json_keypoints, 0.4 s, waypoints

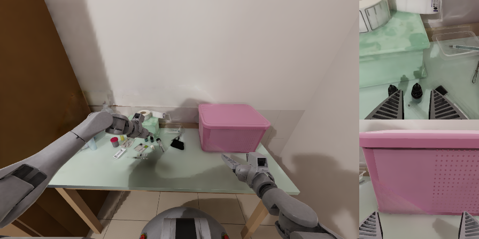R 331 -256 118, 94 0 -34, 0 -100 0, 118. L 546 237 87, 69 -15 -70, -21 -98 0, 40. Base. Camera -119 25 597, 86 0 -50, 0 -100 0
{"right": {"points": [218.0, -256.0, 158.7, 330.8, -187.1, 117.4, 330.7, -325.4, 117.9]}, "left": {"points": [462.4, 255.4, 172.0, 539.1, 207.8, 87.5, 551.9, 266.0, 87.3]}, "base": [0.0, 0.0, 0.000]}

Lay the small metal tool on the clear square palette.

{"right": {"points": [218.0, -255.8, 158.6, 330.9, -187.0, 117.3, 330.7, -325.3, 118.1]}, "left": {"points": [469.6, 207.0, 176.2, 524.4, 150.7, 81.9, 548.2, 196.3, 82.6]}, "base": [0.0, 0.0, 0.001]}
